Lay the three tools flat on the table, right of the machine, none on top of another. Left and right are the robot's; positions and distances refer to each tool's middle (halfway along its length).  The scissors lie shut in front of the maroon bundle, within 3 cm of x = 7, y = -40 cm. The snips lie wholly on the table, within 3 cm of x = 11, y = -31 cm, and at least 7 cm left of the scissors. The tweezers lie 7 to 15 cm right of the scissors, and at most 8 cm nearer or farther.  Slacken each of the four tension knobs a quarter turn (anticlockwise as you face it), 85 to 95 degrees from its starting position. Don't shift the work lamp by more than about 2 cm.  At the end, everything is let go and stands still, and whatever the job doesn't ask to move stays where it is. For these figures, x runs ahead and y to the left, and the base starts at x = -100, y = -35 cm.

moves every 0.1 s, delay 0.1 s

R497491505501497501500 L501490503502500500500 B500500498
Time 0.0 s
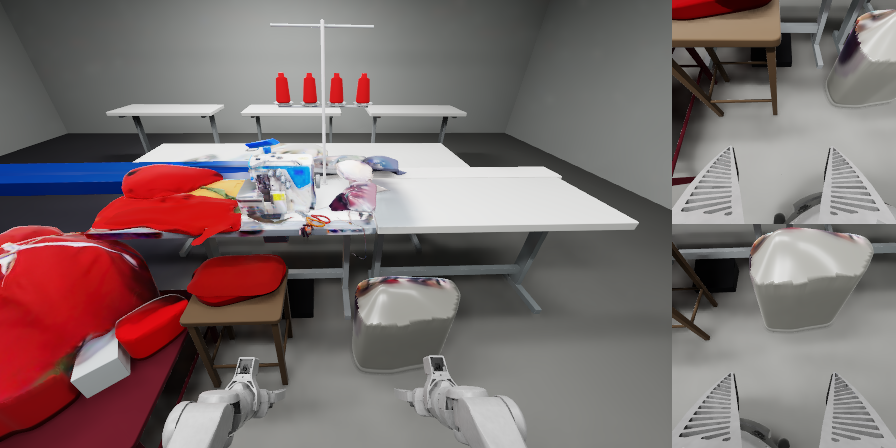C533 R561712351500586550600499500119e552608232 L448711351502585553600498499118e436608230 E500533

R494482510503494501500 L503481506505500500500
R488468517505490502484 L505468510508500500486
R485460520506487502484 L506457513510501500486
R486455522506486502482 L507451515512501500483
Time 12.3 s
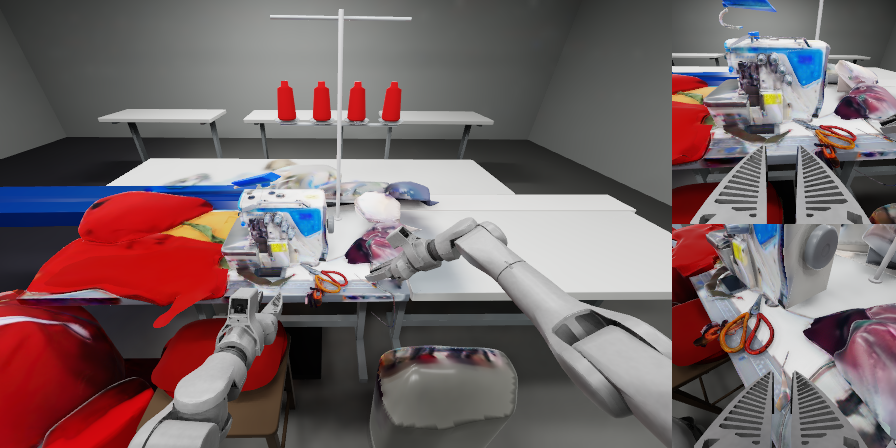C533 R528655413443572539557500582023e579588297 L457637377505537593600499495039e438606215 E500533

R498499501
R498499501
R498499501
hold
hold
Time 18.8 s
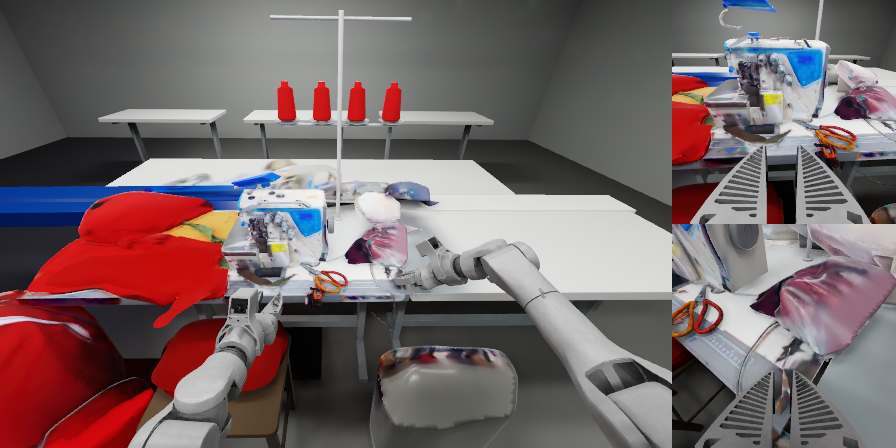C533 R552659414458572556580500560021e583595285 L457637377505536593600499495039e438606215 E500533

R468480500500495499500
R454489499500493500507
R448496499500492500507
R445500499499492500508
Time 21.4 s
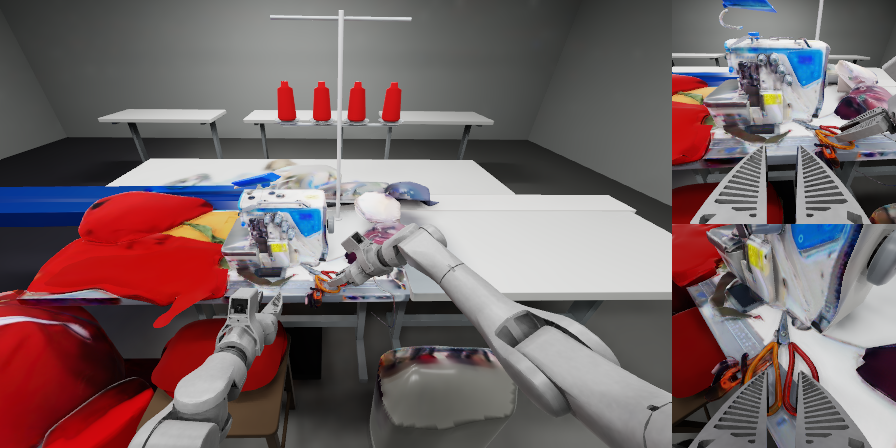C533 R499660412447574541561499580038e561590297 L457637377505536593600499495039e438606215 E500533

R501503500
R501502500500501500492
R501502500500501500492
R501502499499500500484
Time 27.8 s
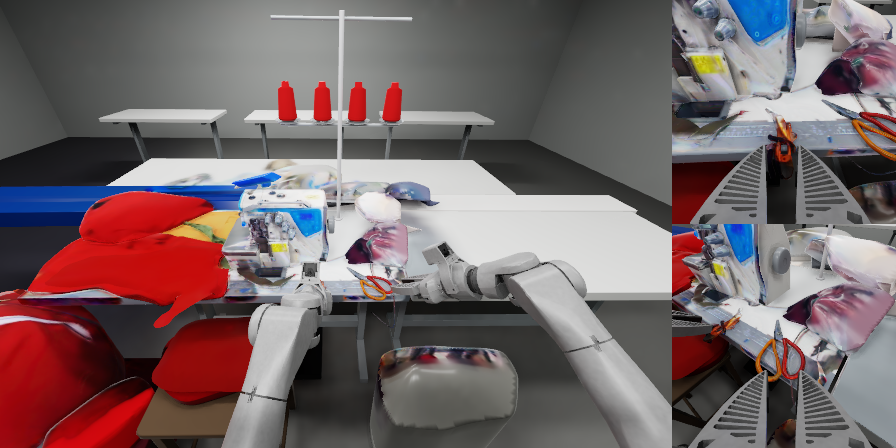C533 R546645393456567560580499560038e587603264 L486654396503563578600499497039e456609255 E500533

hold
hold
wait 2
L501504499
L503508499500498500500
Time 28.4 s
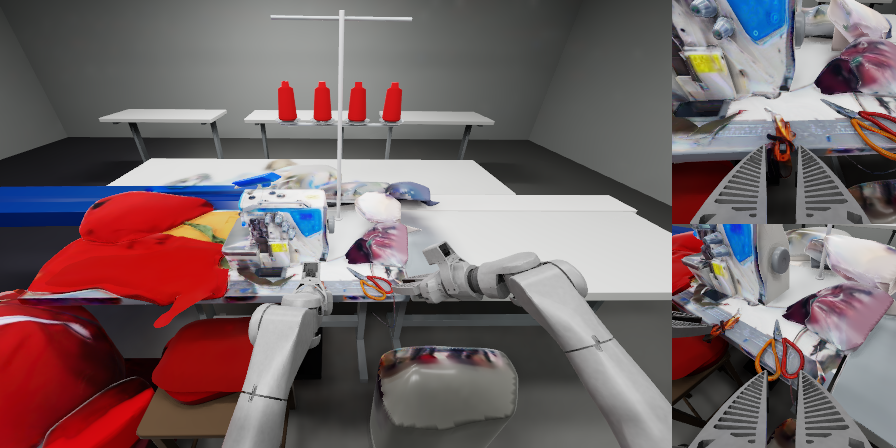C533 R546645393456567560580499560038e588603264 L486654395503563577600499497039e456609255 E500533

L503511499
L503513498e492501499
L499512499e488501500
L495509500
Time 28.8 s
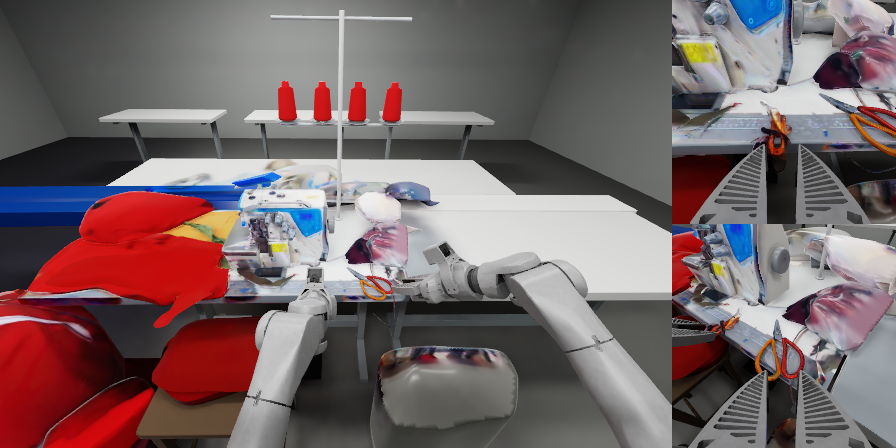C533 R546645393456567560580499560038e588603264 L488659395502564577600498499039e456609255 E500533

L498505501
L499504501
L499502500
Le494500501
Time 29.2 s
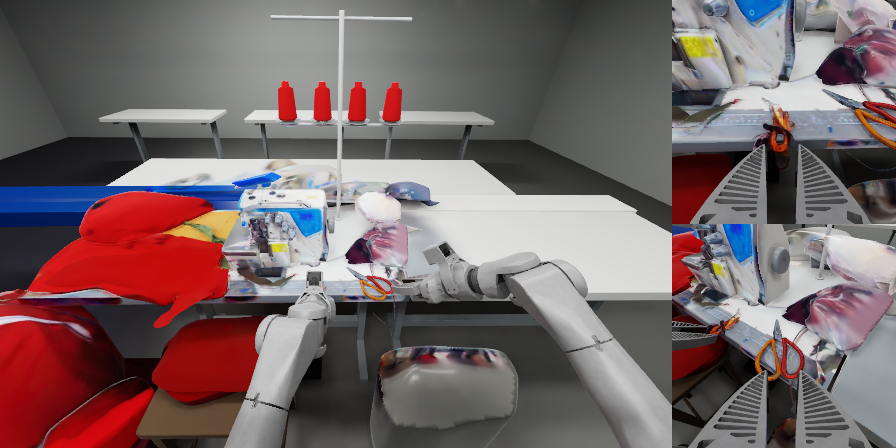C533 R546645393456567560580499560038e588603264 L487661395502563577600499499039e454609255 E500533

L499500500500500500492e494500501
L497499502501500501492
L499498502501500500484
L499499501500500500484
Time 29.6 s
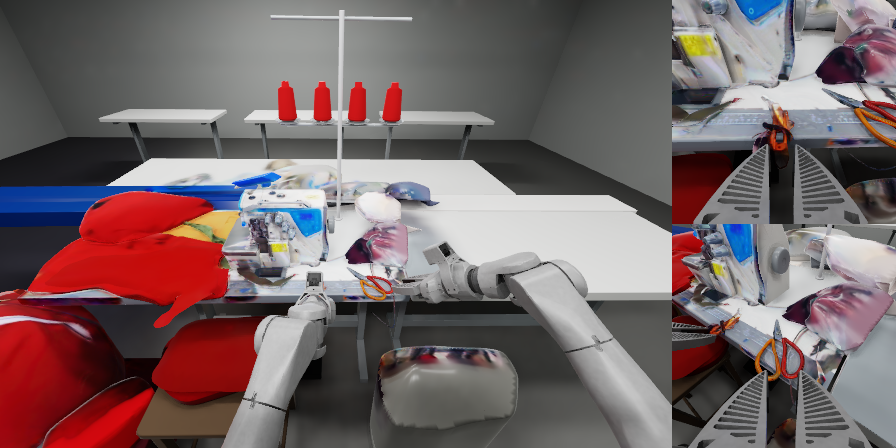C533 R546645393456567560580499560038e588603264 L488661395502563577600499498027e453609255 E500533

L499500500500500500486
L499500500500500500488
L499500499500500500492
L500500499500500500492
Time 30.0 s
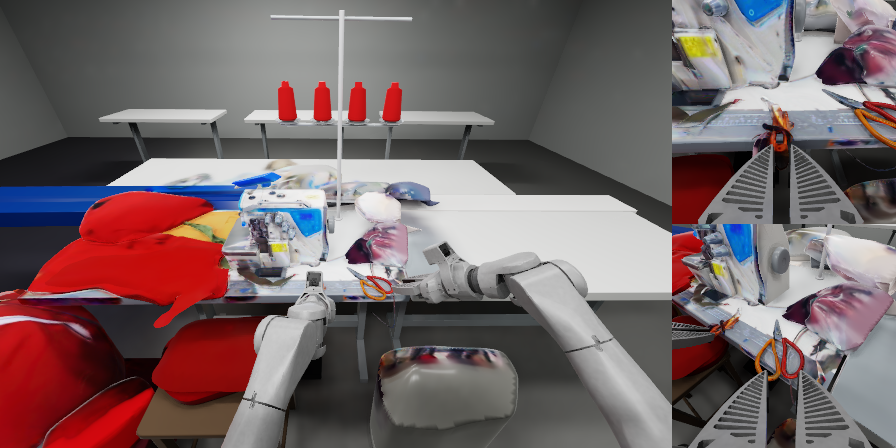C533 R546645393456567560580499560038e588603264 L487661395502563577600499498019e453609255 E500533

L500498500500500500492
L500496500
L500493499
L501489500
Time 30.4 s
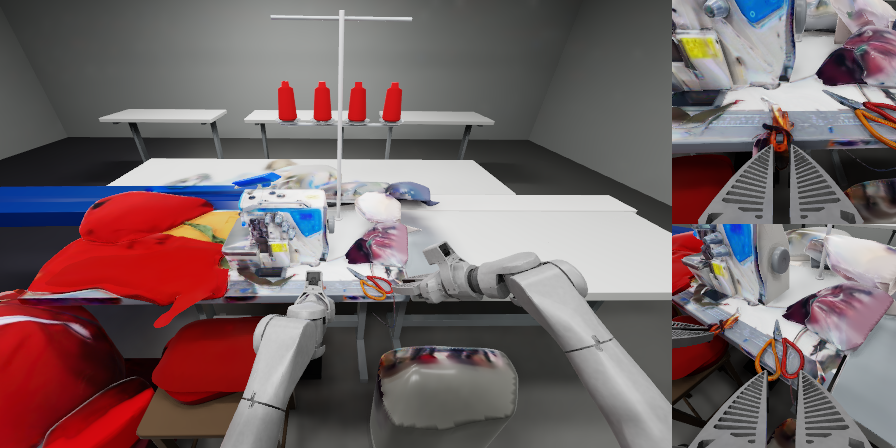C533 R546645393456567560580499560038e588603264 L487660395502563577600499498019e453609255 E500533

L501488500
L502487500e494499506
L502490500e493499506
L498492502
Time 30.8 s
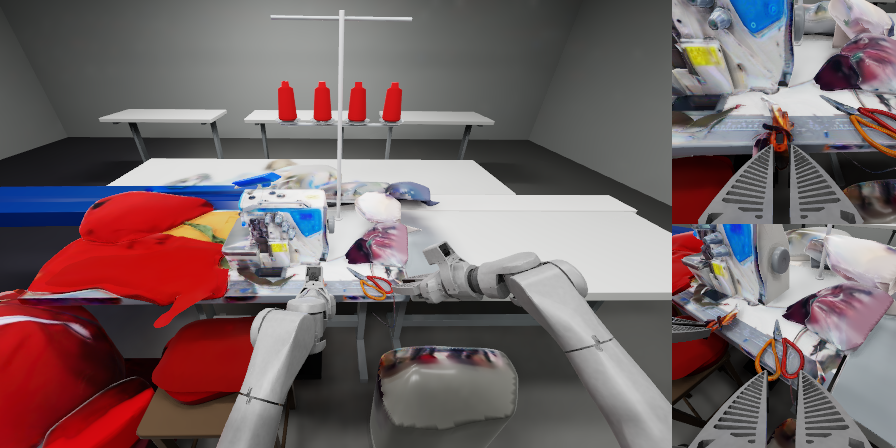C533 R546645393456567560580499560038e588603264 L488656395502563577600499499019e452609256 E500533

L500496501
L501498500
hold
hold
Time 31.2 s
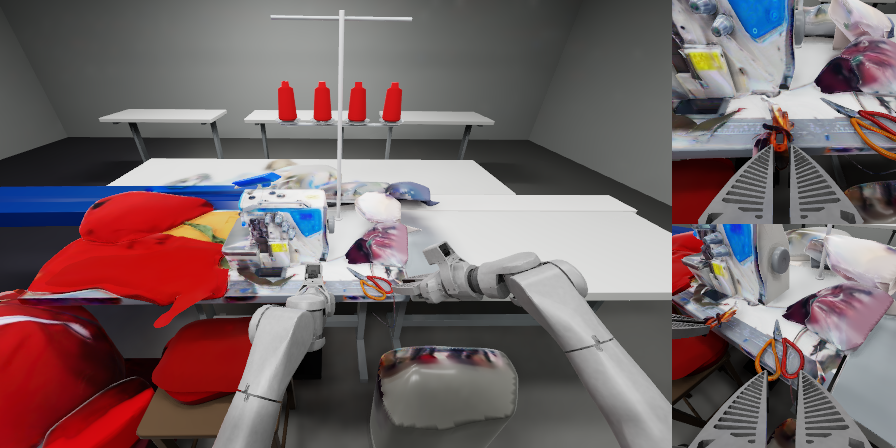C533 R546645393456567560580499560038e588603264 L487655395502563577600499499019e451609257 E500533

L507499504500503500490
L514499508500506500490
L523500514500510500490
L529501518500513500490
L521502524500511501490
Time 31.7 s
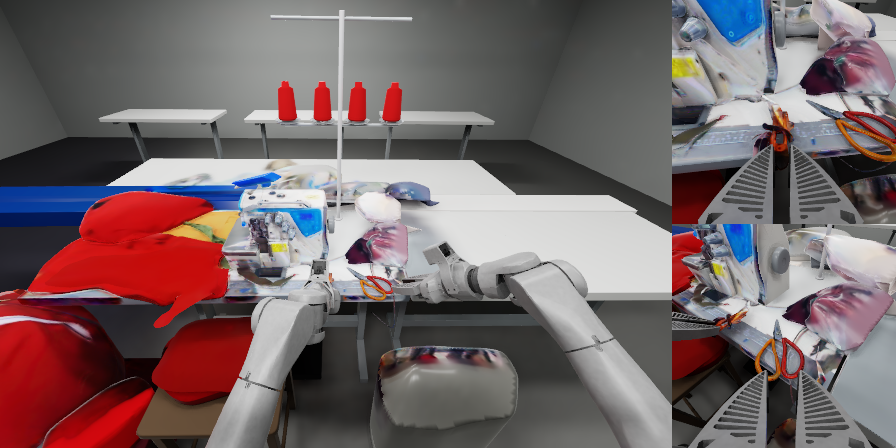C533 R546645393456567560580499560038e588603264 L495655399510563577599498488019e449608263 E500533

L512504530500507501490
L506505527501504500490
L502507522
L500508512
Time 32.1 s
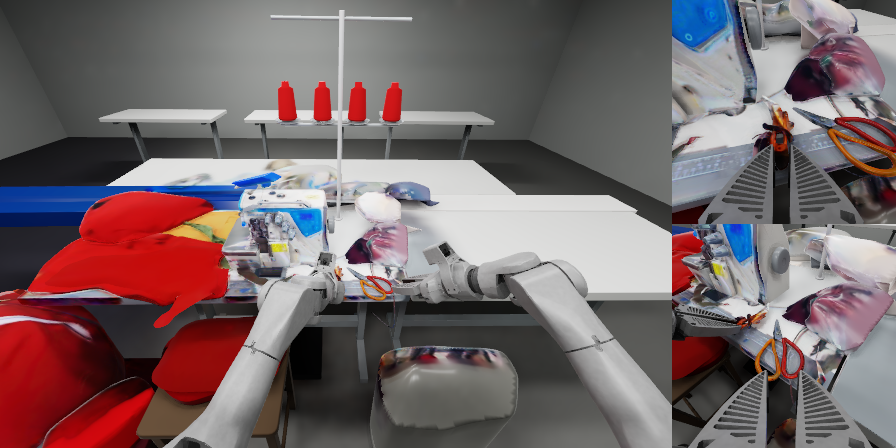C533 R546645393456567560580499560038e588603264 L499658408517564575598499479019e445604273 E500533

L501507505
L502504501
L501502500
L501500500500500500520
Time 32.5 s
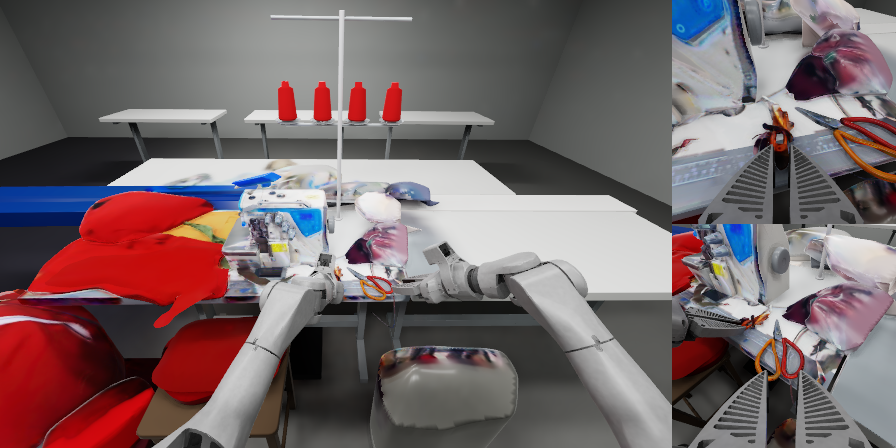C533 R546645393456567560580499560038e588603264 L499660411517563575598499479019e445603275 E500533

L501500500500500500520
L501500500500500500515
hold
hold
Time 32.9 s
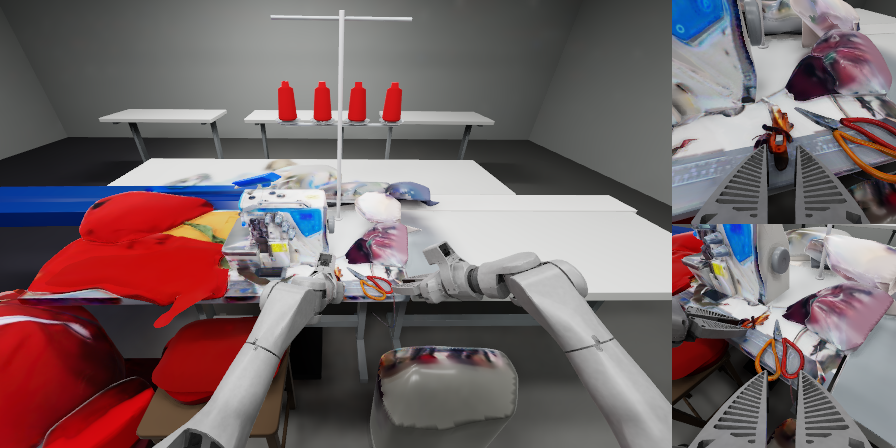C533 R546645393456567560580499560038e588603264 L499660411517563575598499479036e445603275 E500533

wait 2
L500489499
L500479497
L488469502507498500500
L476465507513496500500
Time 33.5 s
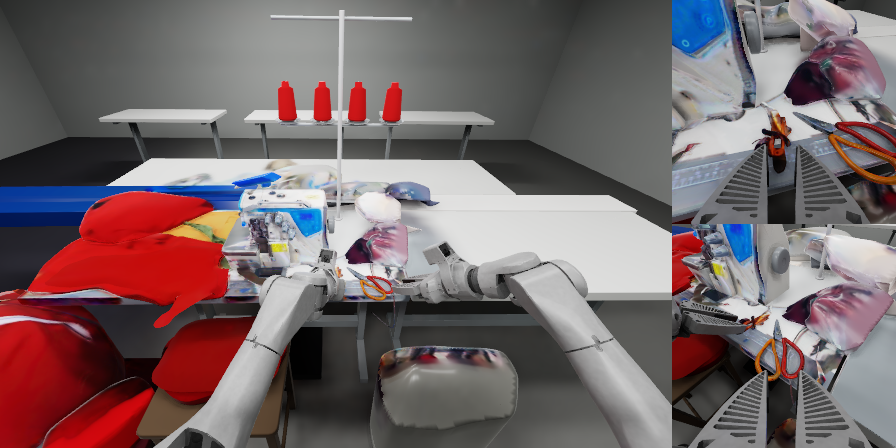C533 R546645393456567560580499560038e588603264 L499654410517562577598500479036e445604273 E500533

L464471510518494501496
L461475512521494501500
L460478512521494500494
L461479511521494500500
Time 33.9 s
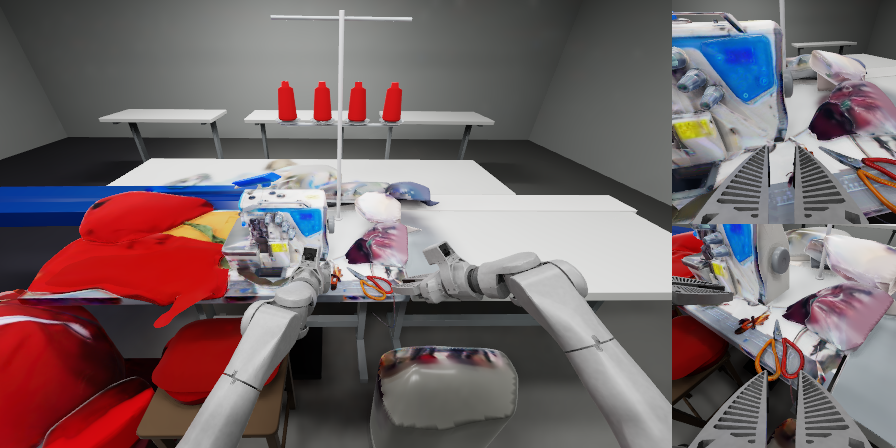C533 R546645393456567560580499560038e588603264 L486640416510539591599504487032e439607264 E500533

L460480512520494501500
L461481511519495501500
L466482510517495501495
L472485508514496501495
